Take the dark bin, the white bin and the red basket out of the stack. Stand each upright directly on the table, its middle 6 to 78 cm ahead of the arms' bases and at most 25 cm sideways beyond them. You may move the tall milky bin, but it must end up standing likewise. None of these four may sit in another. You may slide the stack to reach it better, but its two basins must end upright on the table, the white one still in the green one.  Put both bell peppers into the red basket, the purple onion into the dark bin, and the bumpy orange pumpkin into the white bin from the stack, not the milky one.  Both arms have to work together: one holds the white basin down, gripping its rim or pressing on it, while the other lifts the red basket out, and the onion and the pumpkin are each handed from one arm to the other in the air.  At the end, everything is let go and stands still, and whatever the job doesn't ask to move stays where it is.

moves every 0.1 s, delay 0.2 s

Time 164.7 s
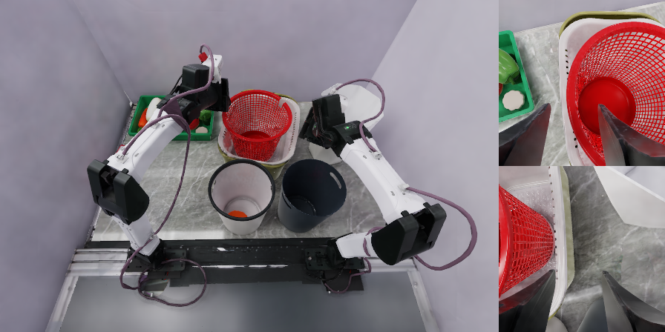C559 R555655375512566575593520468052 L479640402535544582594486468053

R488502510507504503500
R489503509506503502500
R489505508505503502500
R492503507504502501500
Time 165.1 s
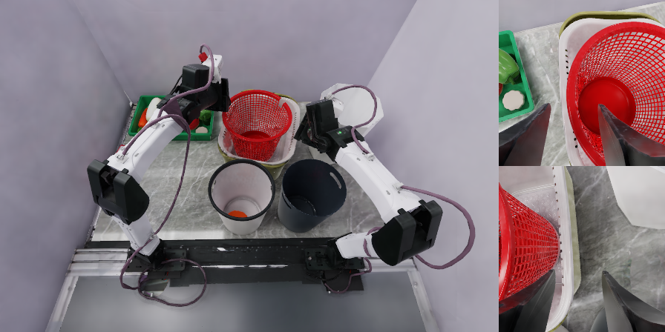C559 R552657376512563577592523467052 L479640402535544582594486468053

R492503507504502501500
R492504507504502501500
R491506506503502501500
R492504506503502501500
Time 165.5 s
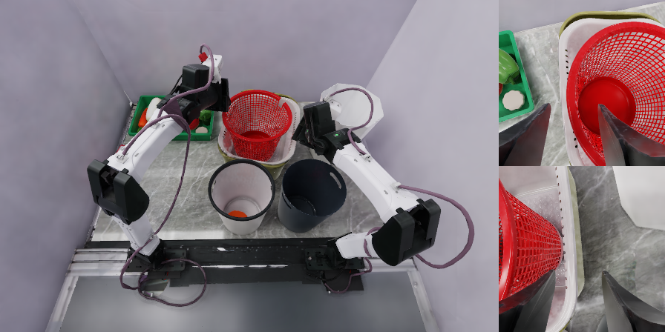C559 R551658377512562578591524467052 L479640402535544582594486468053

R494501506503502501500
R495501506
R495502505
R495503504
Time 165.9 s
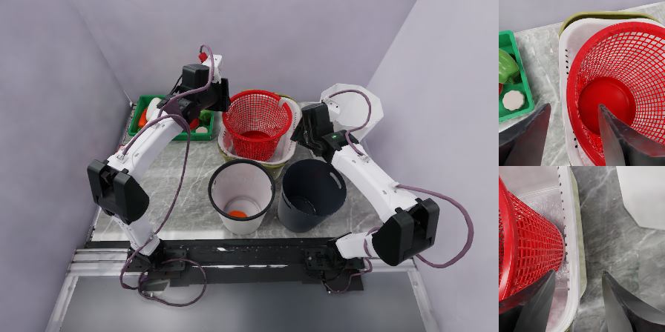C559 R551659377512561578591525467052 L479640402535544582594486468053

R496503504
R498503503
R499502502
hold
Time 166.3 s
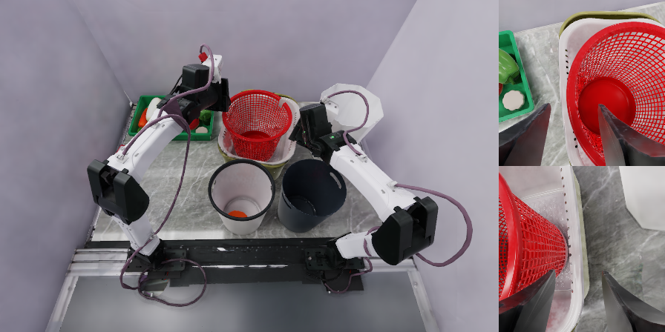C559 R549660378513560579590526466052 L479640402535544582594486468053

hold
hold
hold
R498506500499498500500 L501506503
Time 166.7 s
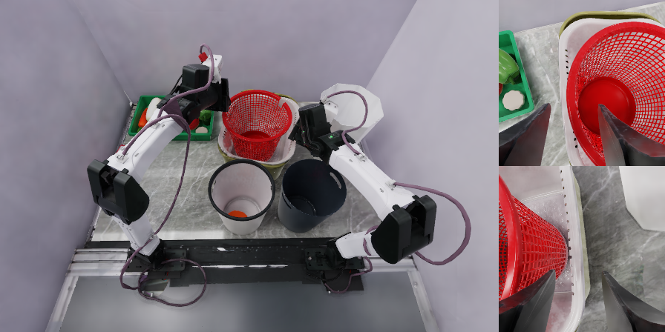C559 R549660378513560579590526466052 L479640402535544582594486468053

R496513501498496500500 L501511507
R493523503498494500492 L503520513500499500500
R491526506498492501492 L504526516
R489525507498491501494 L504530519
R490518508499491501500 L504532519
R491511509501493501500 L504531517
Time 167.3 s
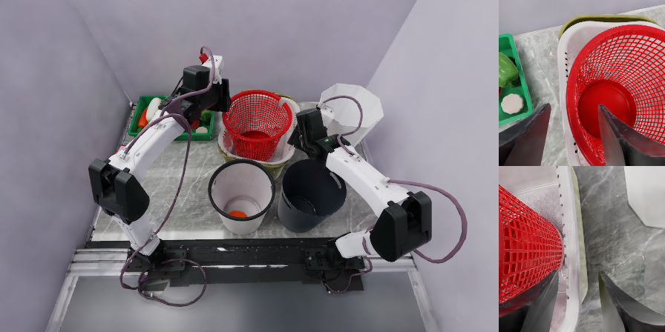C559 R548667378511562578591525467045 L479642403535542583593485468053

R493508509501494501500 L503527515
R495507508501495501500 L502523513
R496507508500495501500 L502522512
R497507507500496501500 L501523511
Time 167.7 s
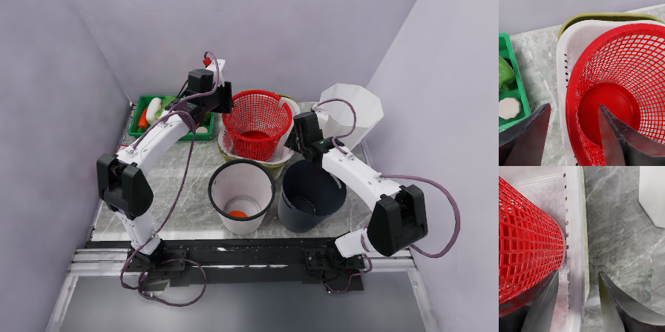C559 R546672380507562578592526472044 L481647407535542583593485468053

R498507507500496501500 L501524511497499501500
R499506506500497500500 L501523510497499501500
R500504505 L500522509497499501500
R501502505 L500520508497499501500
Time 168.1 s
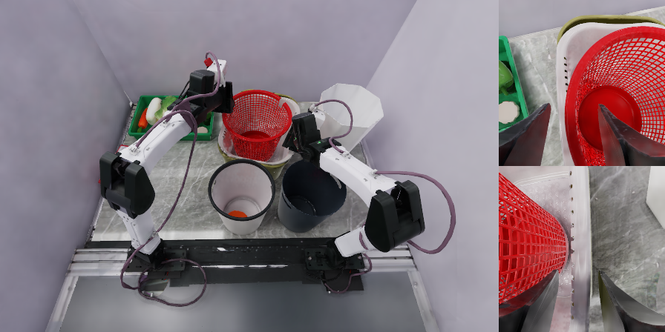C559 R544674382505562578593526474044 L482648408536542584593485468053

R502501503 L499518507497499501500
R502500503 L499518506497499501500
R502500502 L499518506497499501500
R502500502 L499518506497499501500
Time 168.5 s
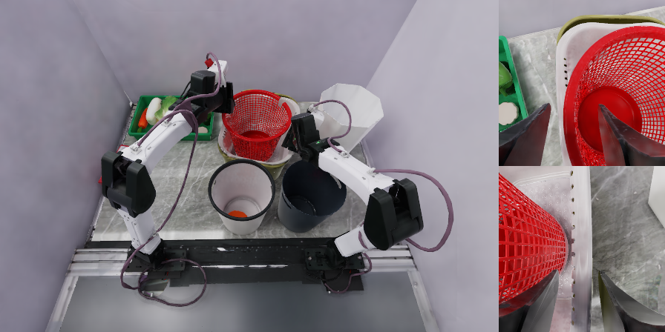C559 R544675382505562578593526474044 L482649409536542584593485468053

R502500502 L499517505497499501500
L499512503
L499505501
hold
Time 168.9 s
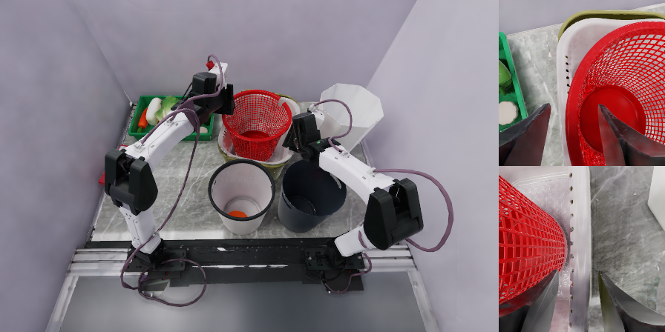C559 R545675383504562578593526475044 L482654410535545583594486469053

L500497500
L500497500
L500497499
L500498499
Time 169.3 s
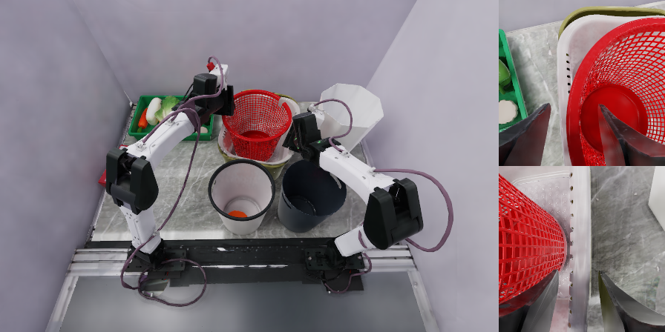C559 R545675383503562578594526476044 L482654410534545583594485469053

L500498499
L500498499
L500498499
L500498499
L500498499
L500498499
L500498499
L500497500
L500497500
L500497500
L500497500
L500497500
R500499500500500500460 L500497500500500500460
R500499500500500500460 L500497500500500500460
R500499500500500500469 L500497500500500500460
R500499500500500500481 L500497500501500500484
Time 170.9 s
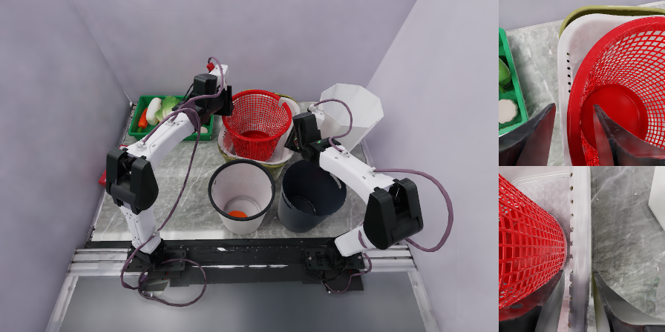C559 R545675383503562578594526476026 L482654410534545583594485469029

R500499500500500500481 L500497500501500500485
R500499500500500500481 L500497500500500500485
L500497500
L500497500
L500497500
L500493500
L500489500
L499478500501500501490
L500469501
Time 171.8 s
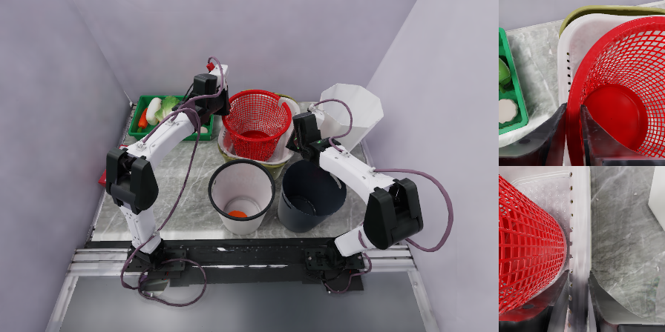C559 R545675383503562578594526476020 L481654410534546582594486470016

L501457502
L502452503
L502468502
L503477502
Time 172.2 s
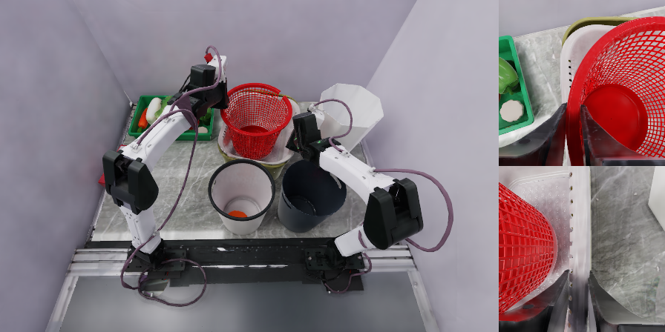C559 R545675383503562578593526476020 L481640410533542584594487469015

L503486501495501503490
L504493502494501503490
L502485500497501501490
L499479496499501500490
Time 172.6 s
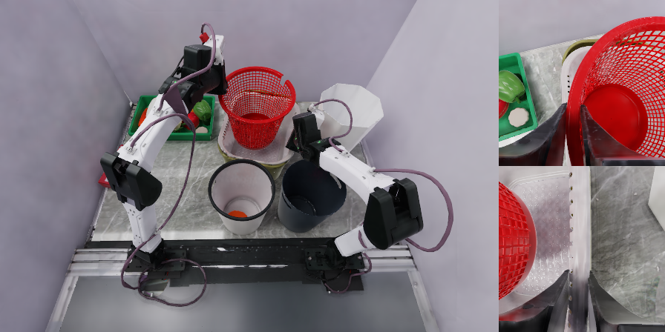C559 R545675383503562578593526476020 L481629411534540585594487469015

L499482497
L498476494502501497490
L496476491503501496490
L496478491503501496490
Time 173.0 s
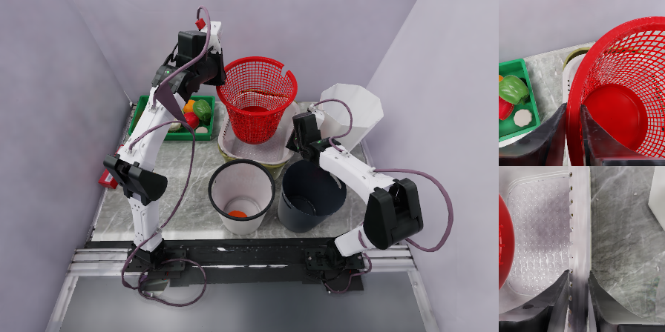C559 R545675383503562578593526476020 L480618409534538586594487469015

L491466486505501494490
L488452480509501492490
L487444477511501491490
L481441473511499491490
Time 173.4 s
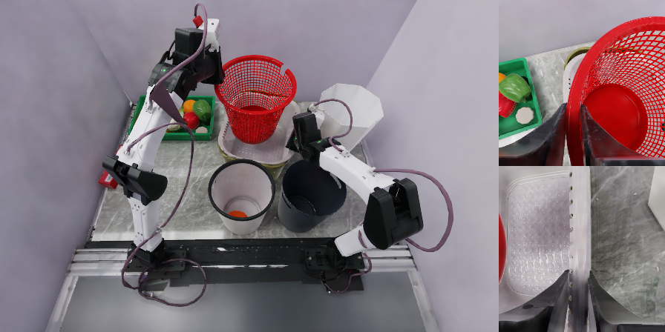C559 R545675383503562578593526475020 L477617408533539586594487470015

L476447472509498492490
L478461478506498493490
L471475482503494495490
L466484485501491496490
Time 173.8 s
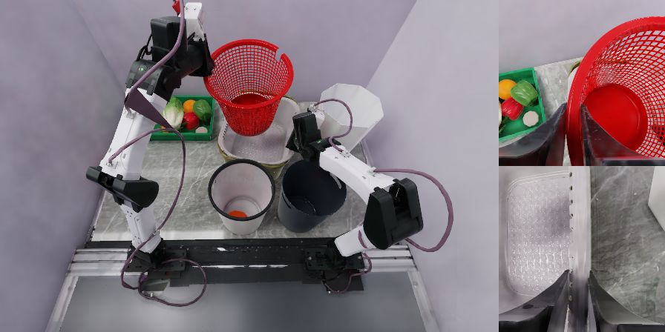C559 R545675383503562578594526475020 L471603402532529590595485471015

L461490485499489497490
L456496484498487498490
L454501485497486499490
L454505486496486499490
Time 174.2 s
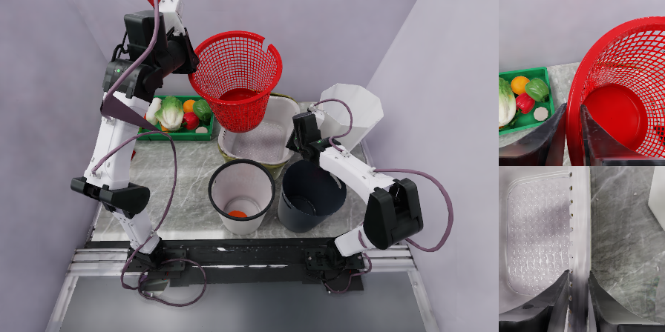C559 R545675383503562578594526475020 L459597396524527593597484480015

L467505490497489498490
L467507491498489498490
L466509490497489498490
L460510488497488498490
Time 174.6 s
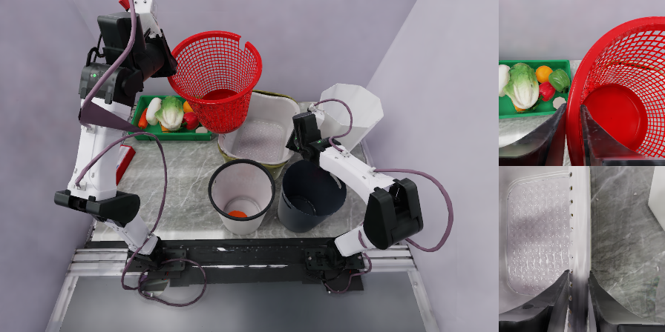C559 R545675383503562578593526475020 L447597392512530595599485492015

L466504492499490498490
L467506491500490498490
L468509490499491498490
L463514490499490498490
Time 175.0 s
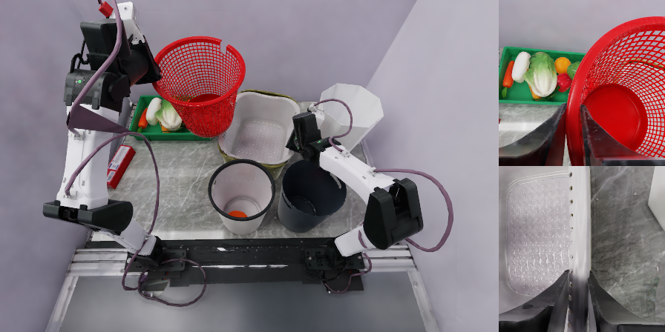C559 R545675383503562578593526475020 L434600388500533594599486505015

L469507494500491498490
L470508495501492498490
L471509496502492498490
L465516494501491498490
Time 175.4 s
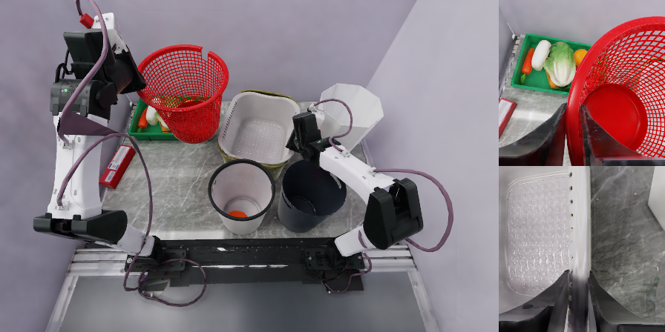C559 R545675383503562578593526475020 L423604384491537592598487515015

L471510497502493498490
L473507499504494498490
L473509500504495499490
L468516498503494499490
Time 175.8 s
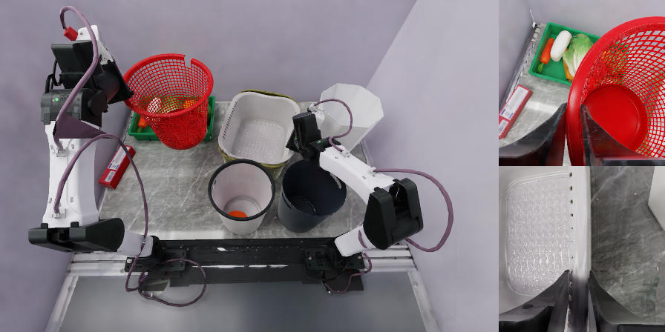C559 R545675383503562578593526475020 L411609380480541589595488527015

L474512500503495499490
L476512501504496500490
L477513502505497500490
L471519500504496500490
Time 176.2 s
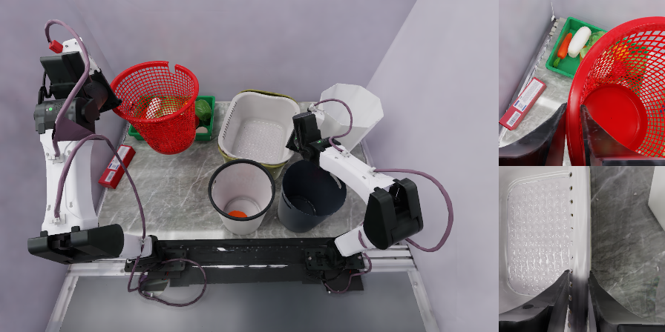C559 R545675383503562578593526475020 L401615376472543586593488536015

L476514501504497500490
L476514502504497500490
L478516503505498500490
L473522500504497500490
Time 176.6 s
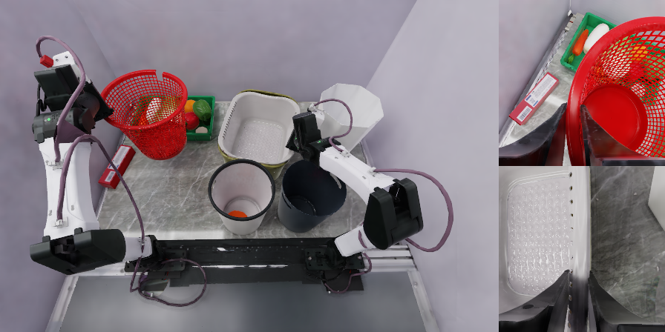C559 R545675383503562578593526475020 L391623373465544582589488544015

L477517501504498500490
L478516502504498501490
L478518503505499501490
L475524500504497501490
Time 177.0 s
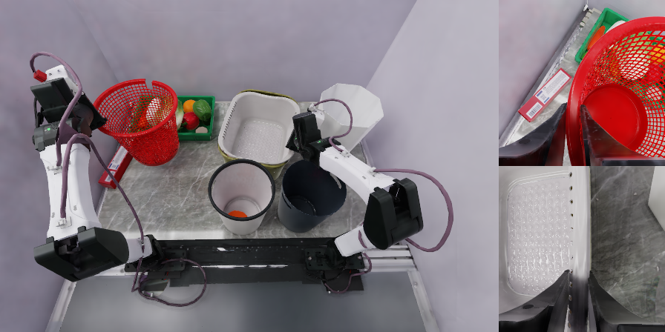C559 R545675383503562578593526475020 L384630370460546579586489550016

L478519500504498501490
L481520502504499501490
L482522503505499501490
L484523503505499501490
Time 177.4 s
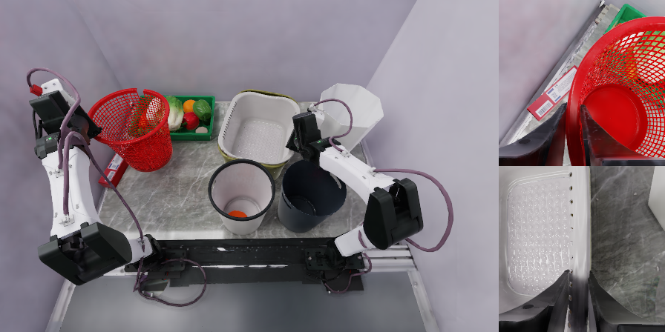C559 R545675383503562578593526475020 L376638368456548576583489555016

L488527504504500501490
L494525508505502502490
L497519509506503502490
L499516509506503502490
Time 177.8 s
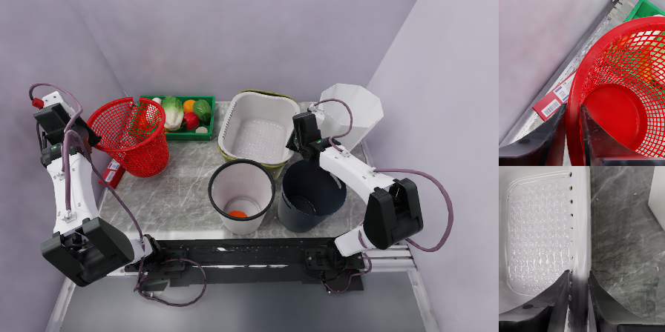C559 R545675383503562578593526475020 L372648366453549573580489559016

L499510509507503502490
L499509509507503502490
L500508508506503502490
L500507508505503501490
